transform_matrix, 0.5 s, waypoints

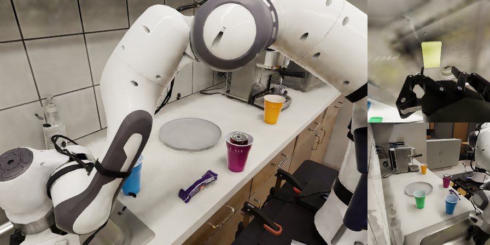R 537 472 73, 25 -8 -96, 35 94 1, 86. Camera 5 545 654, 61 -65 -46, -73 -69 0
matrix: -0.903 0.350 0.250 0.537 0.341 0.937 -0.082 0.472 -0.263 0.011 -0.965 0.073; gripper: 0.086

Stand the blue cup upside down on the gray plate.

matrix: -0.910 0.343 0.234 0.531 0.332 0.939 -0.088 0.467 -0.250 -0.003 -0.968 0.155
